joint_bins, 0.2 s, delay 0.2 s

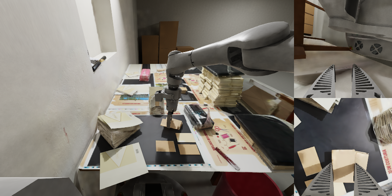R joints 16 -15 -119 -68 56 -59 49, 323 -108 67, 0 -1 -100, 95 -32 0, 63. L joints 161 -3 0 -108 80 0 18, -144 245 -164, 76 8 -65, -62 -20 -76, 53. Base. Camera -236 26 576, 86 1 -51, 0 -100 -1

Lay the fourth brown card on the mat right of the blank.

131 126 125 107 122 138 124 129 128 128 128 128 128 128 128 115 128 128 128
